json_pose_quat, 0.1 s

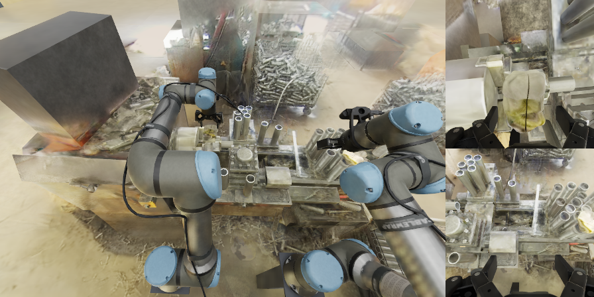R 373 -341 1348, 48 0 -88, 2 -100 1, 88. L 647 153 1184, 0 0 -100, -9 -100 0, 88. Camera -62 65 1857, 64 1 -77, 3 -100 1
{"right": {"position": [0.373, -0.341, 1.348], "rotation": [0.003, 0.968, 0.009, 0.249], "gripper": 0.088}, "left": {"position": [0.647, 0.153, 1.184], "rotation": [0.001, -0.999, 0.046, -0.001], "gripper": 0.088}}

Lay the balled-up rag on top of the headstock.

{"left": {"position": [0.648, 0.154, 1.149], "rotation": [0.001, -0.999, 0.052, -0.001]}}
